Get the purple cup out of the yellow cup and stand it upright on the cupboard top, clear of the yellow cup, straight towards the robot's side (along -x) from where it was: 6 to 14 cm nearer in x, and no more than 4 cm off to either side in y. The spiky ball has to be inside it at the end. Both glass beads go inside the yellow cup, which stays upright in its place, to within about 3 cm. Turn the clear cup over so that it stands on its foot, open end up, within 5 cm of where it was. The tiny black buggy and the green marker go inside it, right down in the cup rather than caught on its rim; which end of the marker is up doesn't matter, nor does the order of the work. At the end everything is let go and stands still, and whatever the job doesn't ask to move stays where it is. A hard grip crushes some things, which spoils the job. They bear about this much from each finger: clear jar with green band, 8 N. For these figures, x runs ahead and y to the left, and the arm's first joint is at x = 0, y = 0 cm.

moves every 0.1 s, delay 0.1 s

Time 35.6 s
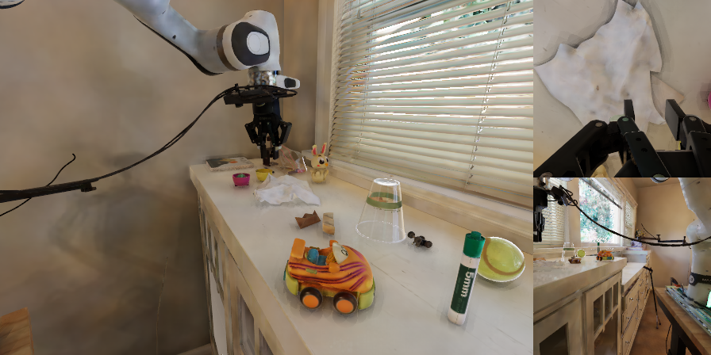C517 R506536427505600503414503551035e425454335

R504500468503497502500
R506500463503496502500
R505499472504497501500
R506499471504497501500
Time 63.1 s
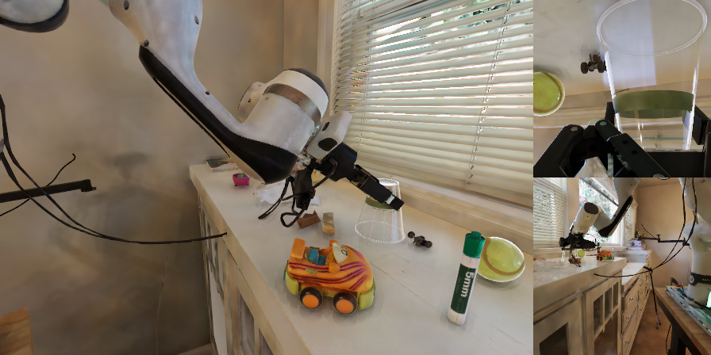C517 R568547373582557496504500600066e428456334

R499450499
R499452495481487500500
R499461490461474501500
R498474487446465502500
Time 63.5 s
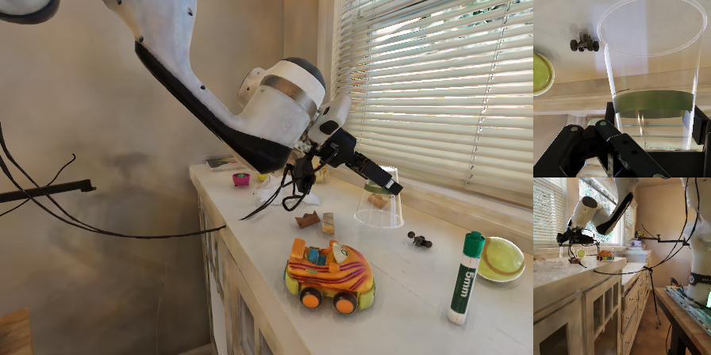C517 R568540376582558499496508600066e427454332

R498482485441462502500
R498485486454471502500
R498484487452470501500
R498482488450468501500
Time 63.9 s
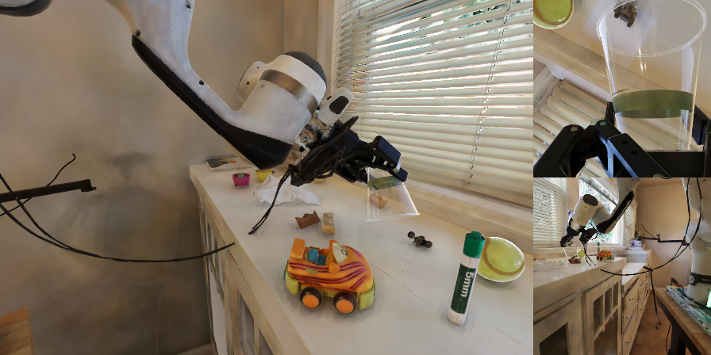C517 R568539376581558499463554575066e427453330

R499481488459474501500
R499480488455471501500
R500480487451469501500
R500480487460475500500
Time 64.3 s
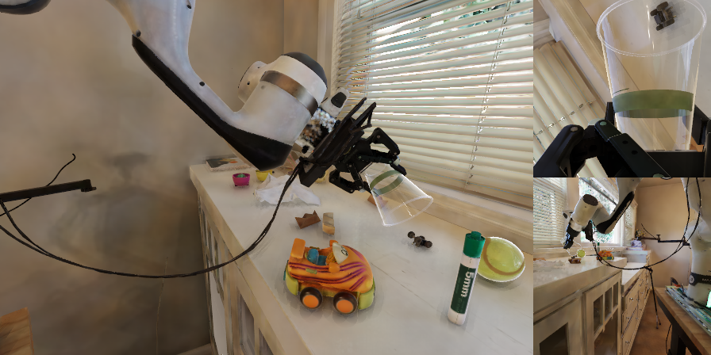C517 R568539376581558499444578529066e428453329

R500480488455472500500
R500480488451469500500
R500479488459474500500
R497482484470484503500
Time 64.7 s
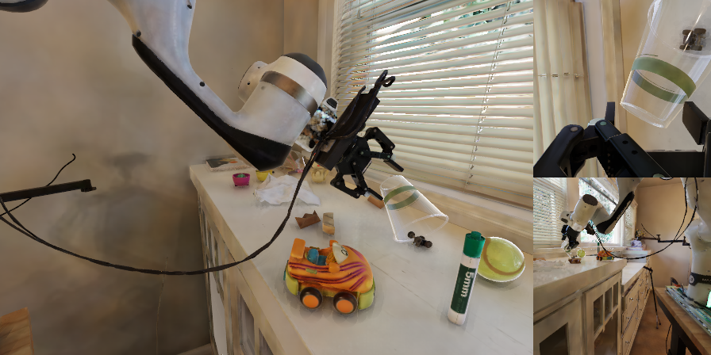C517 R568540376581558499443578475066e428453328

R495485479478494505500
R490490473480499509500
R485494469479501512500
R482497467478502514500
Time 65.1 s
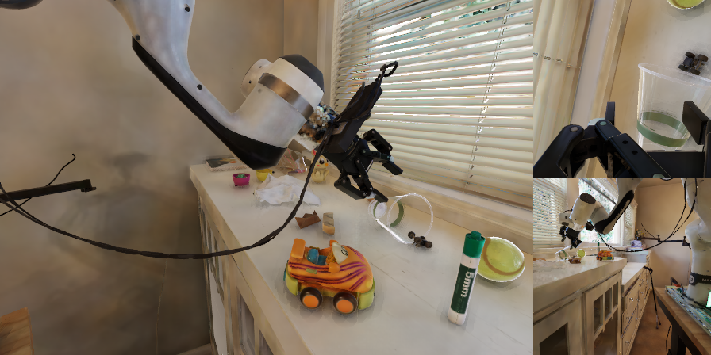C517 R567541372578562490442564449066e428453328

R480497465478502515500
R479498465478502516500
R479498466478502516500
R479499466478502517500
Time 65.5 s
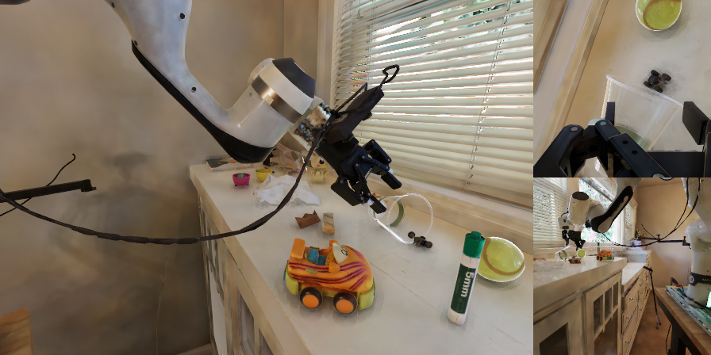C517 R564545365570567476435546439066e428452327

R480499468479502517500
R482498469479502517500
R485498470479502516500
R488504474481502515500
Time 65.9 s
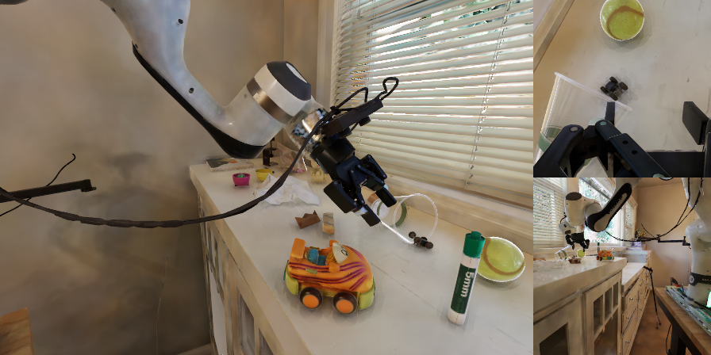C517 R558549357559570459429521433066e428453328

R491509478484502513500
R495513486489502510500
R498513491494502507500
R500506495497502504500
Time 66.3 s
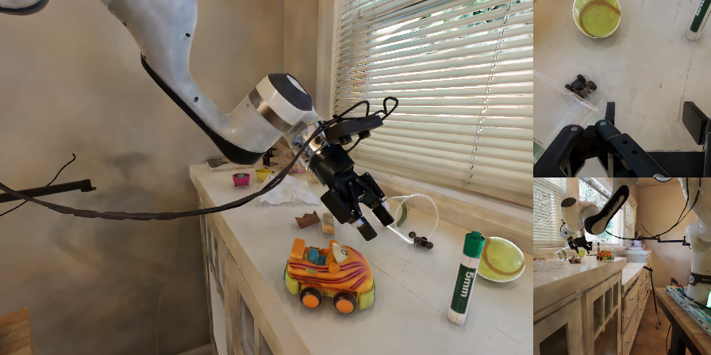C517 R555555352553568449428503431066e429455331

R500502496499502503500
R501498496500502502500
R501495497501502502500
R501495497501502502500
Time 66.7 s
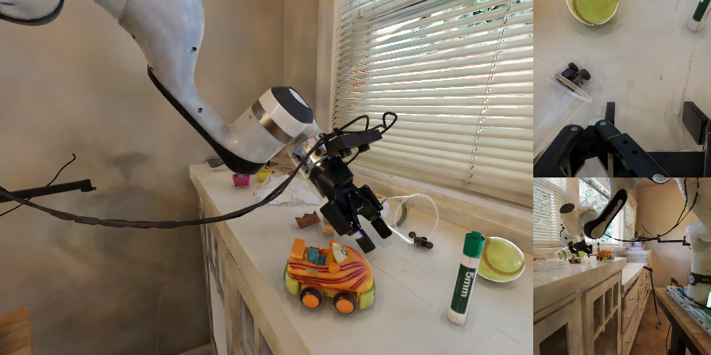C517 R554560351551567447428500431066e431457333

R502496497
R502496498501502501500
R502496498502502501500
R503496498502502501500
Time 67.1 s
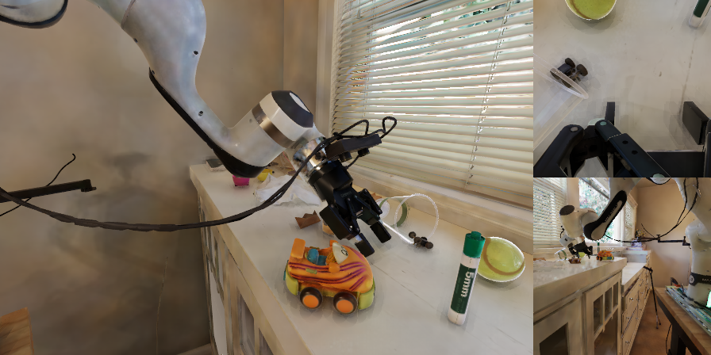C517 R554561351551567446428499431066e432458334

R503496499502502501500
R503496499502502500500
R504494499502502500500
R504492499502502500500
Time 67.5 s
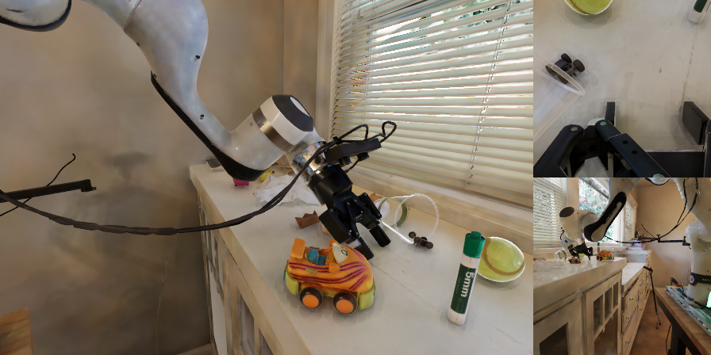C517 R554563351550567446427499431066e432459334

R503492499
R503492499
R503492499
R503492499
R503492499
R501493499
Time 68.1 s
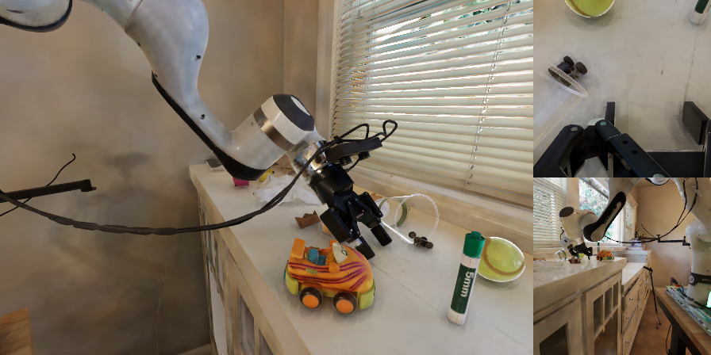C517 R555562351550567446427500432066e433459334

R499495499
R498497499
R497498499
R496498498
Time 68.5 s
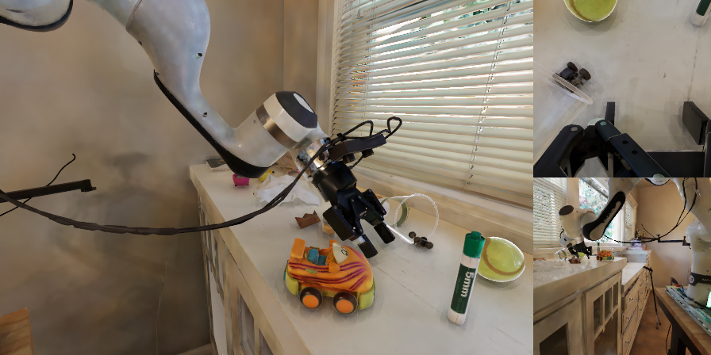C517 R556562351550568447426501432066e433459334

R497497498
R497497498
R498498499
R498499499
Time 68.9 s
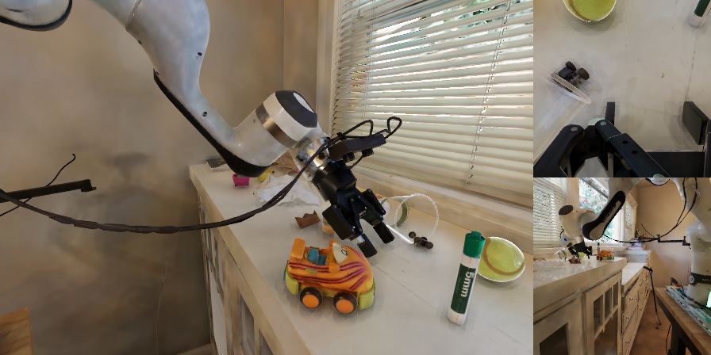C517 R555561351549568446426500432066e433459334

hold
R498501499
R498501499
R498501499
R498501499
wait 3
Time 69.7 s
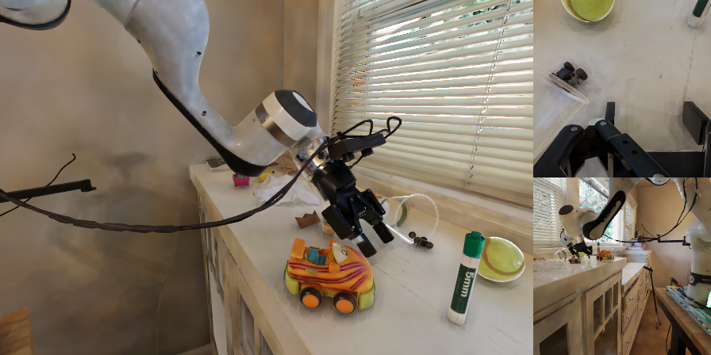C517 R555561350549568446426499433066e433458333

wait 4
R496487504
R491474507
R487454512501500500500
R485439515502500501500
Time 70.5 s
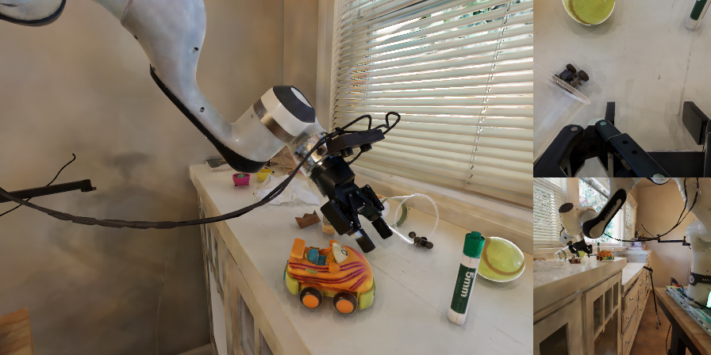C517 R554558351549568446426500433066e431457332

R490442514509502504500
R497451512516504506500
R507466510520506507500
R515478510522507508500
